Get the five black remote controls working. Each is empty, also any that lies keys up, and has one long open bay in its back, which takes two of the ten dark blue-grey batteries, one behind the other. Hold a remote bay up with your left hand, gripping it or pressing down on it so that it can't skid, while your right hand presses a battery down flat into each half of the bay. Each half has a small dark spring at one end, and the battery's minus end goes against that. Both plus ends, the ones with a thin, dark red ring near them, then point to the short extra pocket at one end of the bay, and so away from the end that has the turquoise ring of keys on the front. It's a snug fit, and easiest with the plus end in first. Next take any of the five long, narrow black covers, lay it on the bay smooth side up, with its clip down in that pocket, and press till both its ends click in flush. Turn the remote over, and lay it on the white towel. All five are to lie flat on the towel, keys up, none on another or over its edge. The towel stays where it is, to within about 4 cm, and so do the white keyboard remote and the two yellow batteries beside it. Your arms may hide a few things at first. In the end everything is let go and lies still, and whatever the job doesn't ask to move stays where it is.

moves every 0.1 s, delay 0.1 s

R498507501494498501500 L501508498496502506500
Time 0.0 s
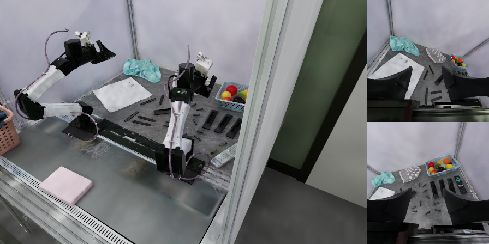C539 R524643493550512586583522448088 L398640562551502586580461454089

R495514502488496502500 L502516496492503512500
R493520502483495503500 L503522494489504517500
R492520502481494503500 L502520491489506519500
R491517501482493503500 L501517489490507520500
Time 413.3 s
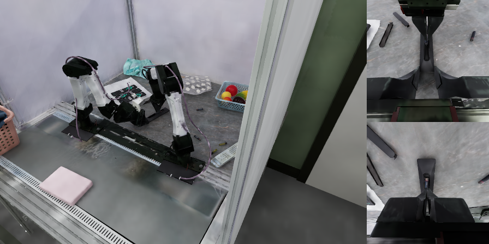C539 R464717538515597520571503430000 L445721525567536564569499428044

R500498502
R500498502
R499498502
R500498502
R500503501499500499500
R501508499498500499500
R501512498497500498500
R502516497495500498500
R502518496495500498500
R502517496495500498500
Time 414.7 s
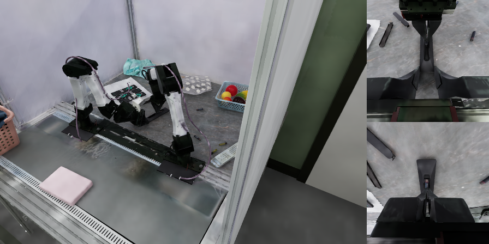C539 R464719538516597518571502430000 L445721525567536564569500428044

R503520495495500498500
R503517495496500498500
R503517495496500498500
R503517495496500498500
R503517495496500498500
R503516495496500498500
R503516495496500498500
R503516495496500498500
R503516495496500498500
R503516495496500498500
R503516495496500498500
R503516495496500498500
R502499499501500500500
R501481502506500502500
R505475504508494503500
R510469506509488503500
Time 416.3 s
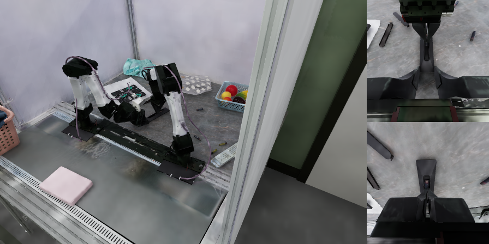C539 R464720538516597518571501430000 L445721525567536564569500428044

R517468508509480503500
R522468508508475502500
R527474507507472501500
R528478505505470500500
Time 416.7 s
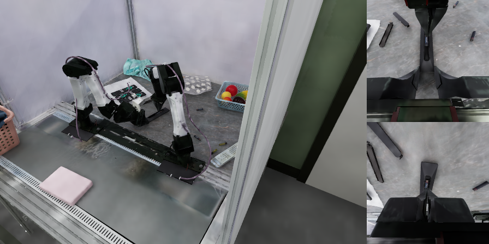C539 R467715540510596525581506442000 L445721525567536564569500428044

R526480504505468500500
R525479504505467500500
R525478504506466501500
R525476504507466501500
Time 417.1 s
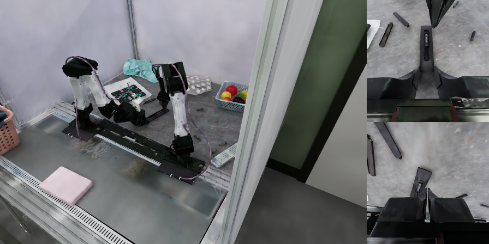C539 R475714541503596527593507465000 L445721525567536564569500428044

R525477504507466501500
R524477504507466501500
R524479504507466501500
R523480504507466501500
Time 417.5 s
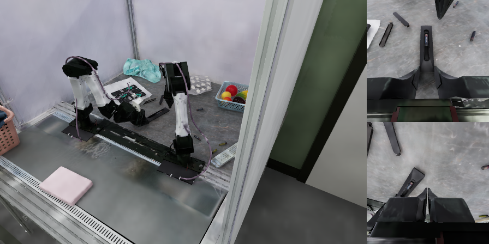C539 R483712542494596528599508492000 L445721525567536564569500428044

R523480504507466501500
R523479505508466501500
R523479505508466501500
R523479505508466501500
